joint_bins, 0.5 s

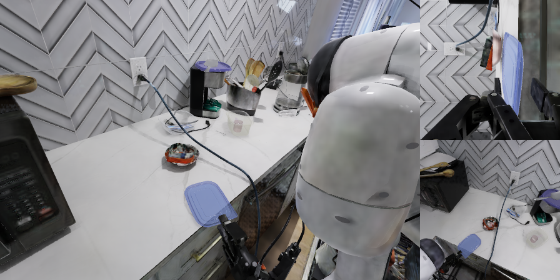R joints 39 24 36 -150 -81 73 83, 314 196 8, 86 -50 1, 0 -1 -100, 40. Camera 163 511 504, 47 -69 -55, -80 -60 7

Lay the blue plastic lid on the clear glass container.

127 127 127 127 126 129 128 114
